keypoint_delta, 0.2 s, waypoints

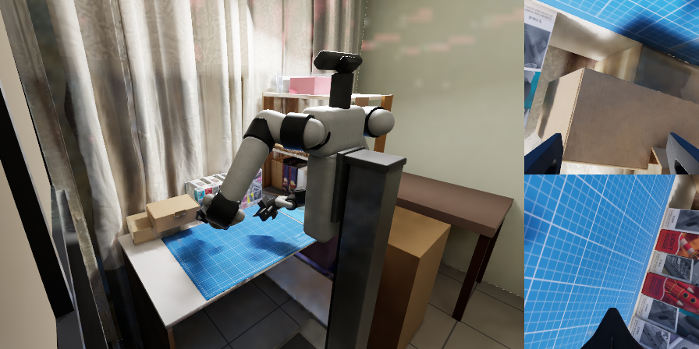R -32 580 1044, -77 60 23, -56 -80 23, 0. L -268 556 1009, -67 58 47, -43 21 -88, 61. Camera 679, 0 34 94, 100 0 0

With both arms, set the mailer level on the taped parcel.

L494503508499499500499498500
